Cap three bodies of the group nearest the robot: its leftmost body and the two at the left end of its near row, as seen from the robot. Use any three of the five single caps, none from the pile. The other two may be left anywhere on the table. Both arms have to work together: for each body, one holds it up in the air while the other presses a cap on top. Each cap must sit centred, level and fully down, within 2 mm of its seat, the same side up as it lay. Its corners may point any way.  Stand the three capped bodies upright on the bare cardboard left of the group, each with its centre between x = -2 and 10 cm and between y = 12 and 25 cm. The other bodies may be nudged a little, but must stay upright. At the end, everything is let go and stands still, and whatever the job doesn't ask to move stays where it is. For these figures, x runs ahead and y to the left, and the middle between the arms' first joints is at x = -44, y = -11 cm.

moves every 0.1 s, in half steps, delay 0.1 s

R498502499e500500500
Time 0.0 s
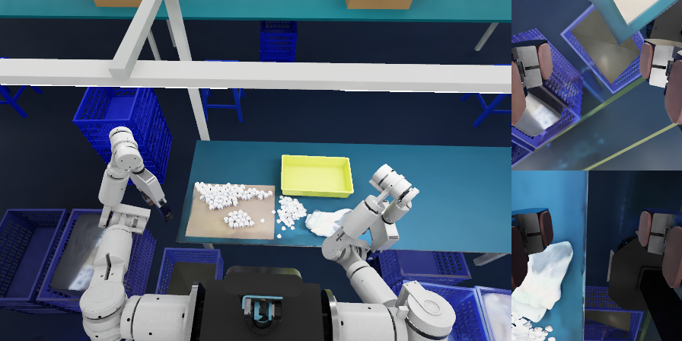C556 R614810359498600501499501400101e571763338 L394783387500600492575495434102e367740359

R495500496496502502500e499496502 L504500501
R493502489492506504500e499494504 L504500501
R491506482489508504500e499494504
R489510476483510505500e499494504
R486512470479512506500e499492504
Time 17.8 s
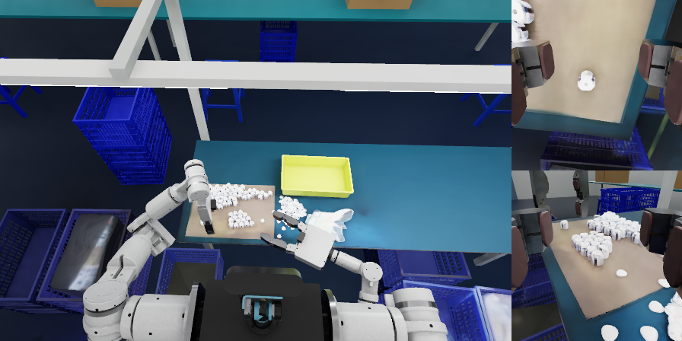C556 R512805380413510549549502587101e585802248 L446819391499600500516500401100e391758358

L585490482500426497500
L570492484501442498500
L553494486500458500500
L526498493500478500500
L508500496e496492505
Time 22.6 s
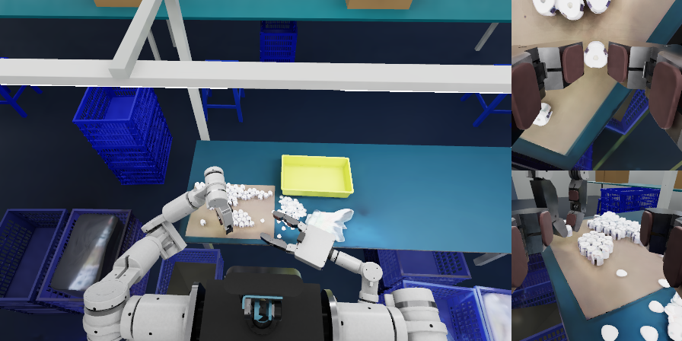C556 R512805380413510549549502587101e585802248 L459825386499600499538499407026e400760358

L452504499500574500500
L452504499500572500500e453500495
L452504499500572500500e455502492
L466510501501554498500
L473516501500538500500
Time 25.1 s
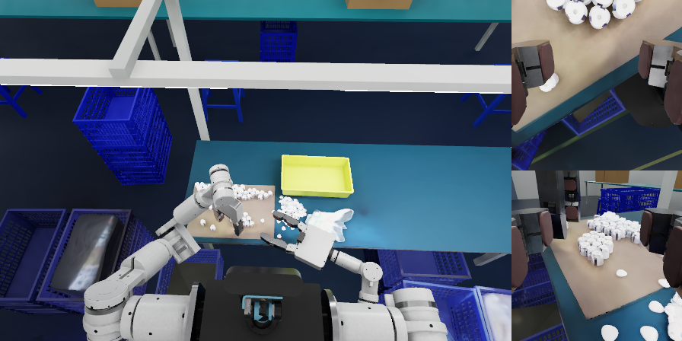C556 R512805380413510549549502587101e585802248 L468818385499600500582501442100e416762355

L521496496500470500500
L507498498e494492508
Le487492510
hold
hold
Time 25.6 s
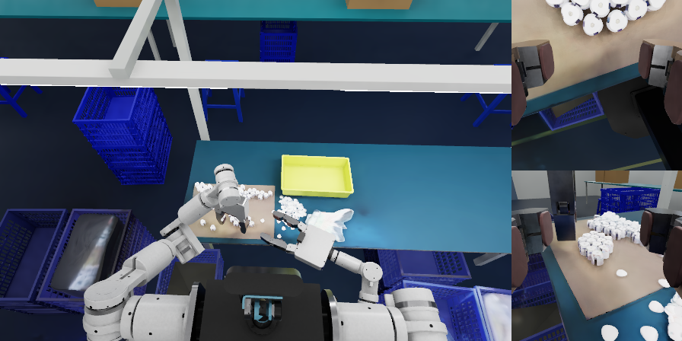C556 R512805380413510549549502587101e585802248 L471818385499600499591501459100e420762355

hold
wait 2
L498502499500506500460
L497504500500512500460
L493506502500520500484e466486516
L489508501500526500487e456482519
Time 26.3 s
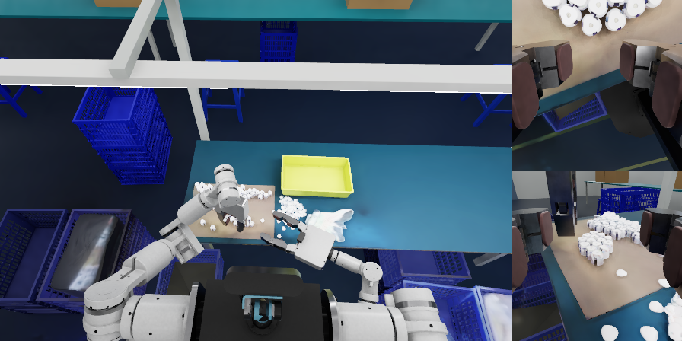C556 R512805380413510549549502587101e585802248 L471818385499600499588500453054e418761355

L482510506500526500500
L486510504500526500500
L490520502502518501500
L494530501500512500500
L499536502
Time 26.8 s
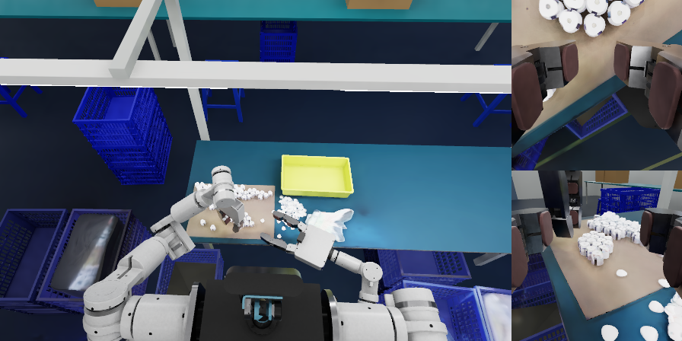C556 R512805380413510549549502587101e585802248 L468821386500600500575500434048e410760357

L500536503
L505522507
L510510510
L511504512
L510502513
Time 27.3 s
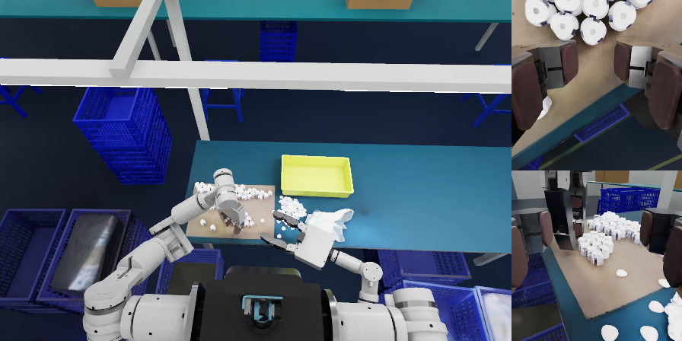C556 R512805380413510549549502587101e585802248 L469828387500600499574500433048e409762356

L508504512
L506506508
L503508503
L500510500
L500506500500500500477
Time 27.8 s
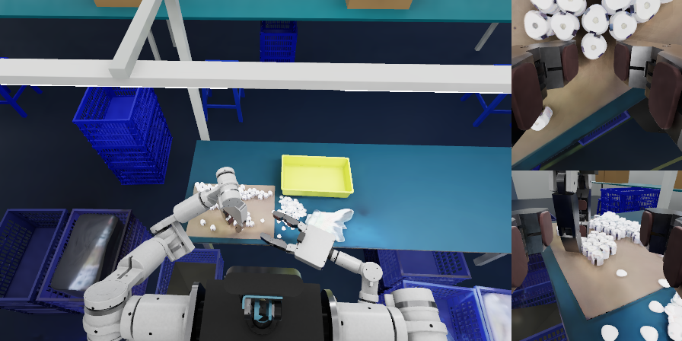C556 R512805380413510549549502587101e585802248 L471829390500600500574500433048e410761357

L500502500500500500477
hold
hold
hold
hold
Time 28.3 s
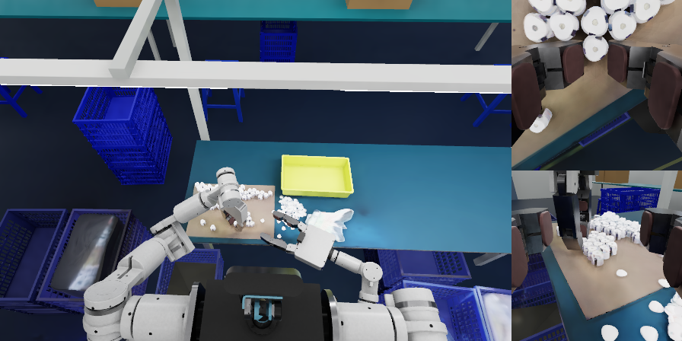C556 R512805380413510549549502587101e585802248 L471829390500600500574500433026e410761357

L500496500
L500490500
L498480496
L494470492
L495476493
L497486495
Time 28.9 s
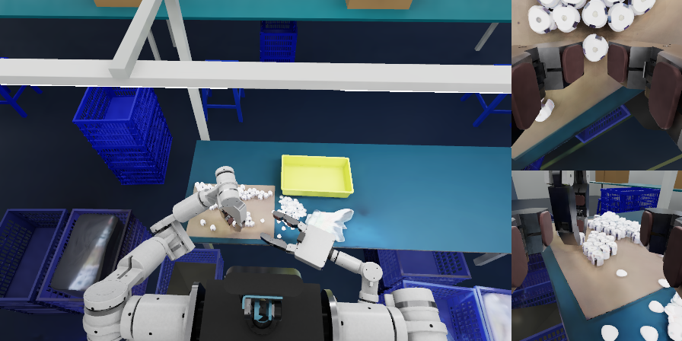C556 R512805380413510549549502587101e585802248 L470826388499600499574500433026e410760357

L497494497
hold
hold
hold
L495500496500514500500
L489500494500530500500
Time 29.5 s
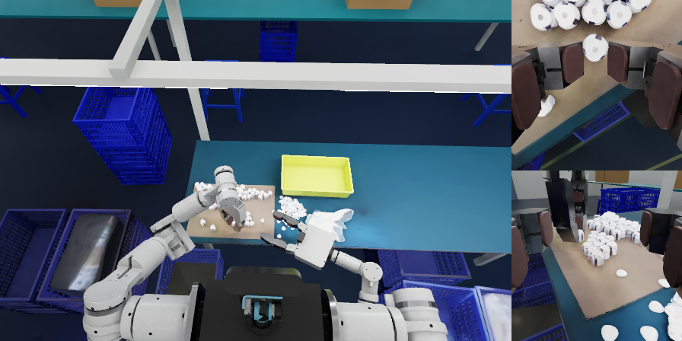C556 R512805380413510549549502587101e586802248 L470825388500600499573500431026e409760358

Re544504487 L479502491502552501500
Re560506484 L475502487502572501500
R499508494 L470502486500574500500
L470502486500574500500
Re559502488 L470504486502574501500e477508497
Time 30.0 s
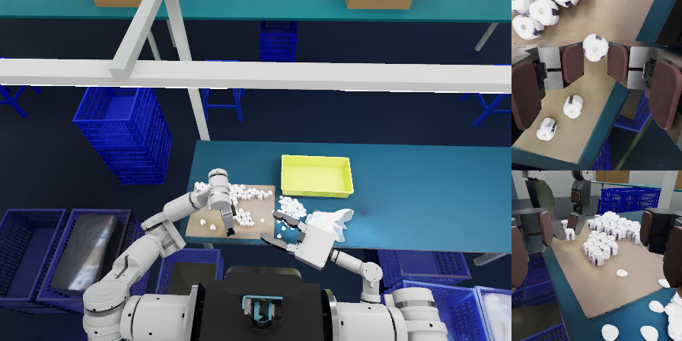C556 R512804380413510549549502587101e592802246 L464825384500600499521499402026e401758359

Re573504487 L470504486502574501500e482512493
R498506493 L477508484499566502500
L476510488499558502500
L485514493500534500500
Re552500493 L494520498500510500500e507532482
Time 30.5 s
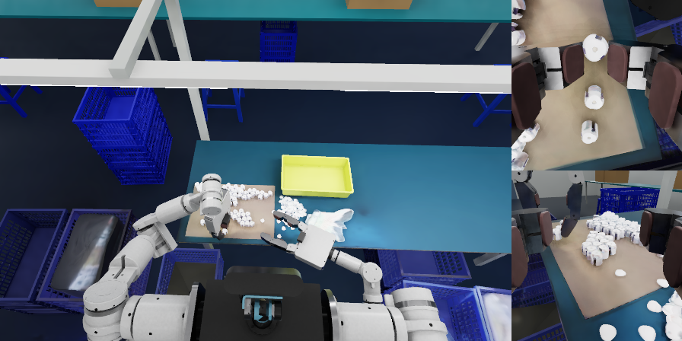C556 R512804380413511549549502587101e598803246 L457826381499600500460499408026e394759359

Re552500493 L497516497500502500523e519538480
R501504496 L502512494498500499523
L501504498500500500506
hold
L500488500e521512494
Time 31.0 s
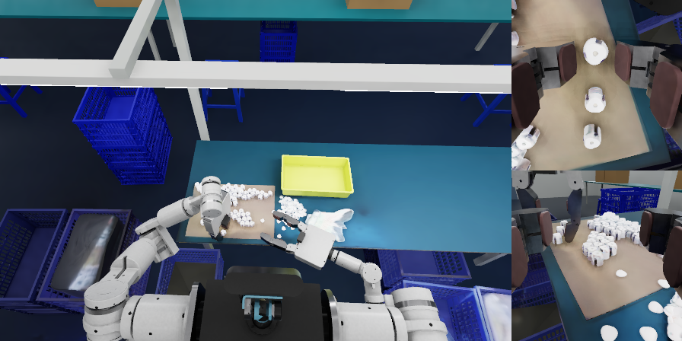C556 R512804380413511549549502587101e604803245 L457829381499600500457499410048e396763356

Re528498497 L500476500e528508494
Re527498499 L500462503498498493500
R500504497 L491452511496496489500
L467458527490488471540
L449464544485482455540
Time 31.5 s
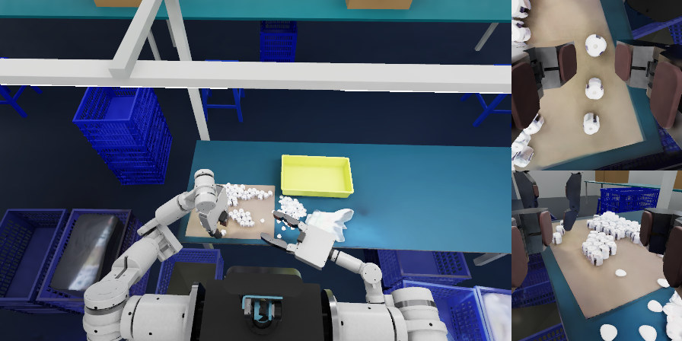C556 R513805380413511549549502587101e607803245 L455820382507600497459500409062e394764355

R493500502 L435474545484476450524
R487500503 L434478539483476448513
R454504506 L431490521486478445500
R421508511498500499500 L435502504488480441500
R400506511e462502521 L437508495489480444500
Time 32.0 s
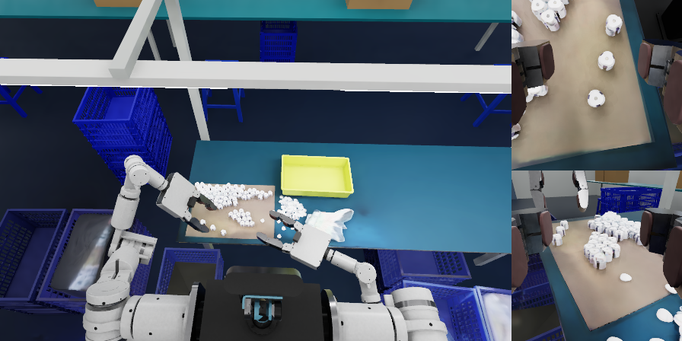C556 R506806381414511549550502587101e603803246 L441814390556582489477504403100e367772340

R391506514498498499500e464502525 L438510491489480444500
R387510511 L440512495492482447500
R389506513498498499500 L440512500492482450500
R389508513e459498531 L445510504494484454500
R388504514498498499500e465498536 L446512510497484456500
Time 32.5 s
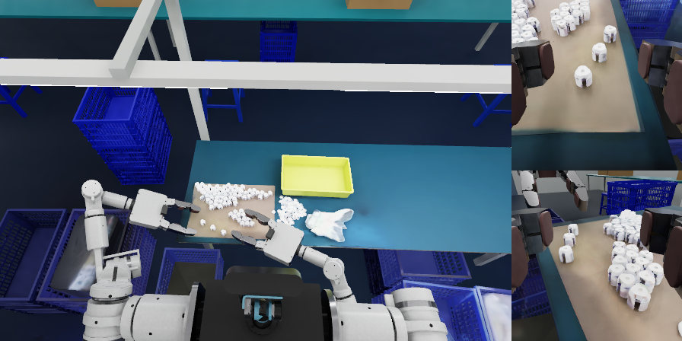C556 R474809386413513548549504587101e587802253 L424816389592539497495504400100e355781321

R389510510 L453508510498486465500
R389506513 L461506510497488472500
R389508513498500499500 L479502506500494484500
R392510512e468492549 L496500502
R414514510498498499500e498502553
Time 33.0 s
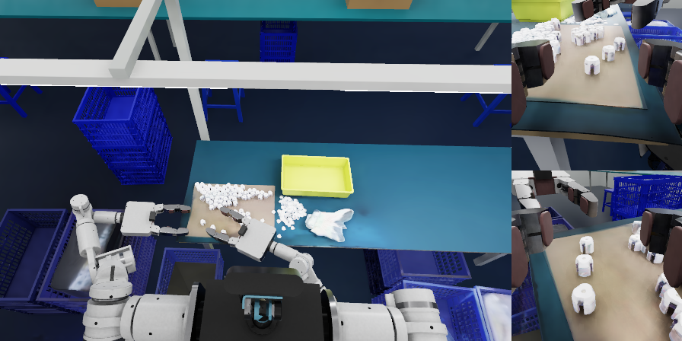C556 R448812389413516548549505587101e575800260 L416818391598519505505503400100e352778321

R441530506
R464530509
R481530508e526508534
R492522504e536512532
R500516500
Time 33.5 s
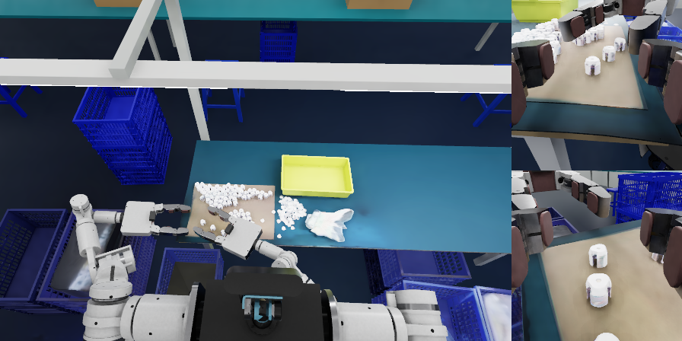C556 R435818392413517547548505588101e576800271 L416818391598519505505503400100e352778321

R500506500
hold
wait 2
R499502502500500500460
R499502502500500500460
R497506503500500500487e524506522
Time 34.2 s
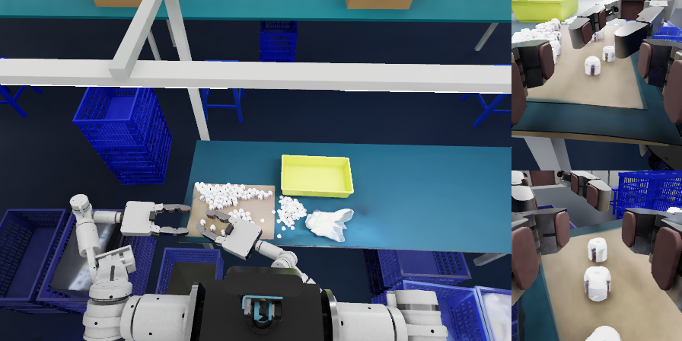C556 R435819392413517547548505588064e578801273 L416818391598519505505503400100e352778321

R493506505500500500491e528506528
R495512503
R495508503
R495514506
R492520506e518502528
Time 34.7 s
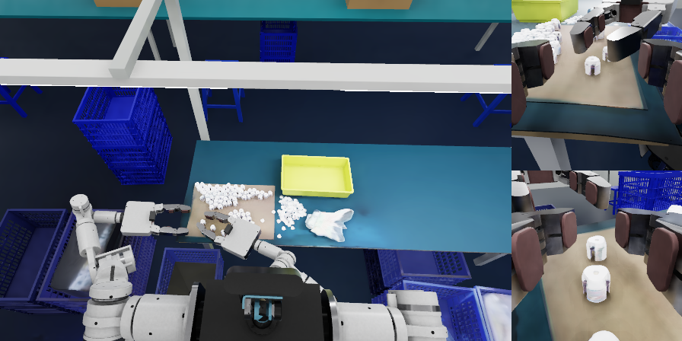C556 R434821393413517547548505588052e582802277 L416818391598519505505503400100e352778321

R493522505e520502529
R496524502
R496514502503500500475
R499506502503500500476
hold
